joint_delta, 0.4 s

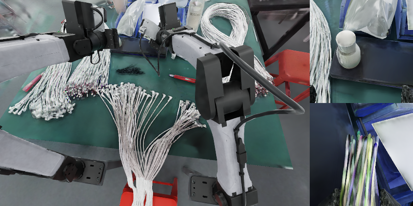R joints 24 143 118 -12 -12 -49, 601 40 84, 64 49 -59, 77 -37 52, 35. L joints -8 103 72 -3 -10 -6, 517 216 153, 82 6 -57, 6 -100 -1, 73. Camera 86 -56 522, 38 10 -92, 12 -99 -6

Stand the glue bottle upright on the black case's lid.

R501542507496502499465 L509419473405633647501
